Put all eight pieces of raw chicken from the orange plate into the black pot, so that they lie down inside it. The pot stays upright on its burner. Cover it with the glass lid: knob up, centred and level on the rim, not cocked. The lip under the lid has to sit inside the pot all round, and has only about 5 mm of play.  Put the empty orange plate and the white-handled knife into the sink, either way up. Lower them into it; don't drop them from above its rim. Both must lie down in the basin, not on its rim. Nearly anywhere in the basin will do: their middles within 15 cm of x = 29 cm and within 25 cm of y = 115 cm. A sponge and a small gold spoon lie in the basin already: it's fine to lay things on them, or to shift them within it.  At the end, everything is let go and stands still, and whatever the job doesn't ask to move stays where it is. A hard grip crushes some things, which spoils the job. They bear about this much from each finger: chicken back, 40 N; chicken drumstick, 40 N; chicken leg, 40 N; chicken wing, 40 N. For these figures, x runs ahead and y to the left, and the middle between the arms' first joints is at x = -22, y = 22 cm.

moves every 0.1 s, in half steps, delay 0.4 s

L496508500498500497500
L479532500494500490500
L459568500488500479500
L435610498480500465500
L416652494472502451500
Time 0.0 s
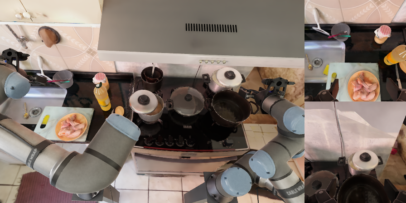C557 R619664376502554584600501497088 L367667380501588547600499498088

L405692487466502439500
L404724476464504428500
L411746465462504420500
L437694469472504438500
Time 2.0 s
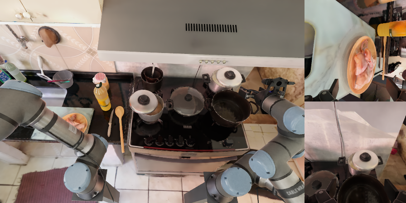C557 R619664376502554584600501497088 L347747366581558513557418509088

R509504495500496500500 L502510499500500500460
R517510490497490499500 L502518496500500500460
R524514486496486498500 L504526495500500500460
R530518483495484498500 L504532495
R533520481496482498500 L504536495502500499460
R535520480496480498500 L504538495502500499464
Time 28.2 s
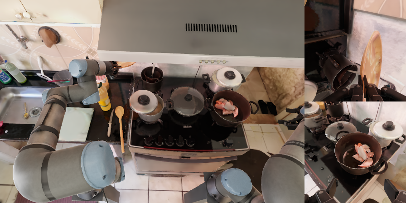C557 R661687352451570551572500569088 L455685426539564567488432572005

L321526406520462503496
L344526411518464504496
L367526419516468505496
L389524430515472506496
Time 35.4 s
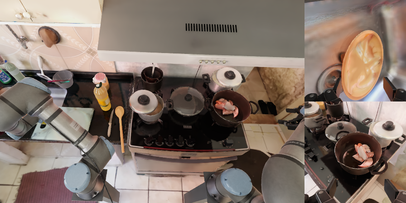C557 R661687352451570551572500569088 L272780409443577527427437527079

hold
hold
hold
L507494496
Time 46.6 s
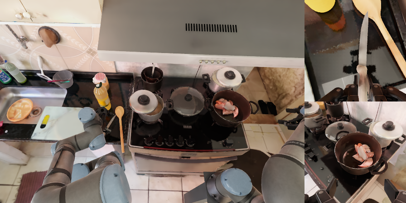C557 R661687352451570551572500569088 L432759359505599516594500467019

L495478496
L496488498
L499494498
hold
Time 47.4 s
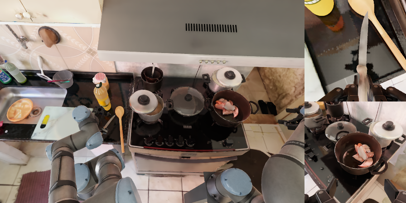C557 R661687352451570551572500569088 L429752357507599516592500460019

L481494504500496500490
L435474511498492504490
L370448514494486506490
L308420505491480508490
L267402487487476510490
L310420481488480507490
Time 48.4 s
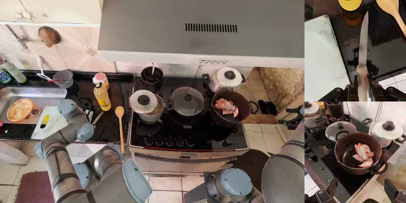C557 R661687352451570551572500569088 L409744358503599513594502467019

L467486486
L484494493
L494498497
hold
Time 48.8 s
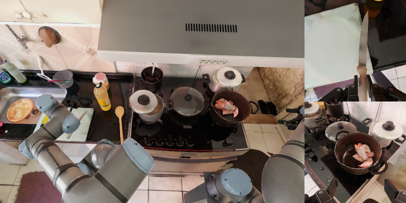C557 R661687352451570551572500569088 L391736354500600510596502474019

hold
L495498503
L482494513500498500490
L458488528500496500490
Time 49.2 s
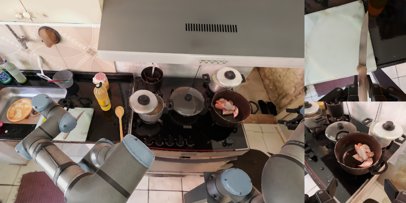C557 R661687352451570551572500569088 L388735353500600509597503475019

L430484547502492499490
L399482566502490499490
L369486586503488498490
L341494604503486498490
L314510619505482497490
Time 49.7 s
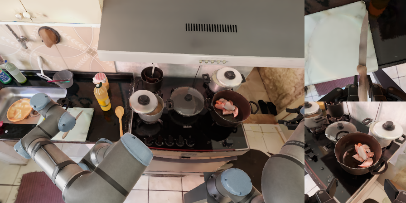C557 R661687352451570551572500569088 L386734354499600509597503475019

L294530631505480497490
L275554639506480499490
L324550607505484497490
L317572608506484499490
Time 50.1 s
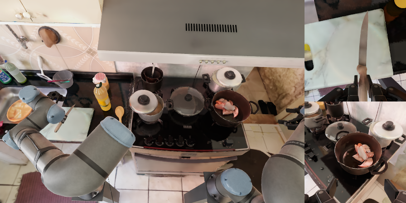C557 R661687352451570551572500569088 L371732364499600510598503480019

L313596608505484497490
L297626612505482497490
L341608588503486498490
L340628586503484498490
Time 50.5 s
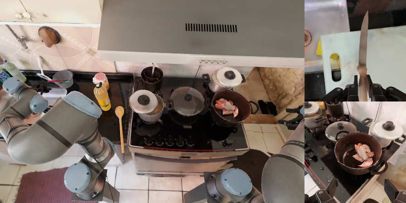C557 R661687352451570551572500569088 L347736379499599512599502488019

L344646581503484498490
L341666581505484497490
L346680578505484497490
L363680566506484499490
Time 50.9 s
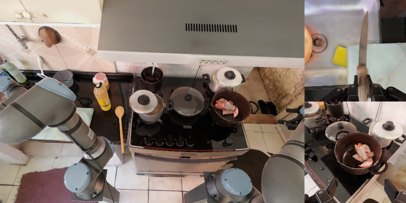C557 R661687352451570551572500569088 L325747391499599514600501494019

L385668556504486500490
L411644541503488498490
L439608530502492499490
L462572519
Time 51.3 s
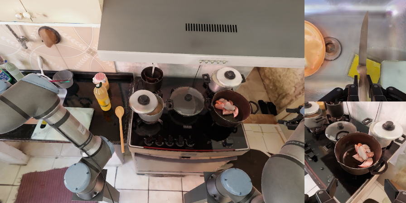C557 R661687352451570551572500569088 L306766400499599516600501501019

L481544511
L491524508
L498514504
L499508503
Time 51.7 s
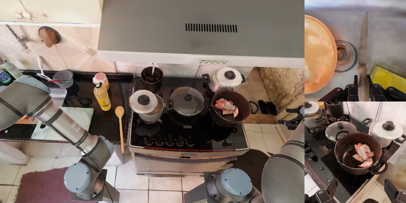C557 R661687352451570551572500569088 L293783406499599517600500506019

L501506502
L501504502
hold
hold
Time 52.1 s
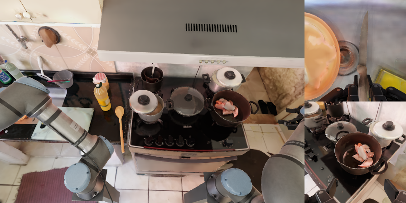C557 R661687352451570551572500569088 L291787407499599517600500507019

hold
hold
hold
L501508502
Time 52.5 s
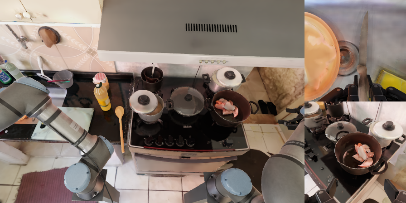C557 R661687352451570551572500569088 L291787407499599517600500507019

L501516502
L500526500
L500532500
L500536500
L502538499
L502536499
L502534499
L502532499
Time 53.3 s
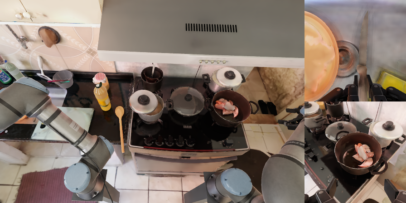C557 R661687352451570551572500569088 L292790407499599517600500507019

L502528499
L501522497500500500515
L501514497500500500515
L501508497500500500515
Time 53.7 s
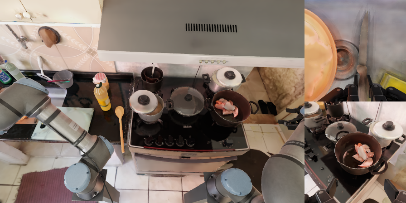C557 R661687352451570551572500569088 L291794407499599517600500507019

L501506497500500500515
L502504499500500500507
hold
hold
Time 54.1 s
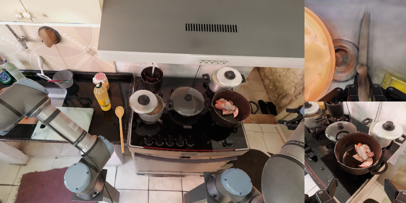C557 R661687352451570551572500569088 L291796407499598517600500507023

hold
hold
hold
hold
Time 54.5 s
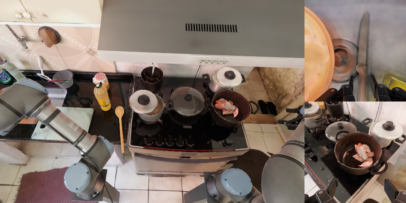C557 R661687352451570551572500569088 L292797407498598517600500507034

hold
L500488500
L500478500
L500466500
L498456501
L498452501
L498450501
L500448500
L499448498
L499448498
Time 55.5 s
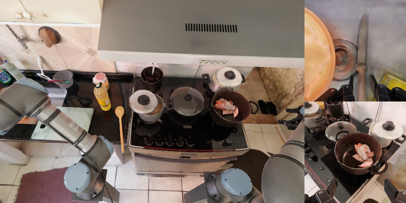C557 R661687352451570551572500569088 L292794407499599517600500507034

L499448498
L501448497500500500506
L501448497500500500506
L500448496500500500510
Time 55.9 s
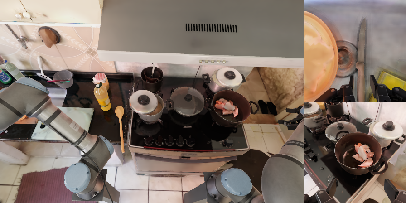C557 R661687352451570551572500569088 L292789407499599517600500507034

L500448496500500500510
L500448496500500500508
L500448496500500500507
L500446496500500500507
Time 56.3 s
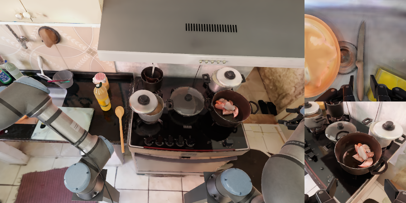C557 R661687352451570551572500569088 L292783407499599517600500507037

L500446496501500502507
L498446497501500502508
L498446497501500502507
L500448496500500500508
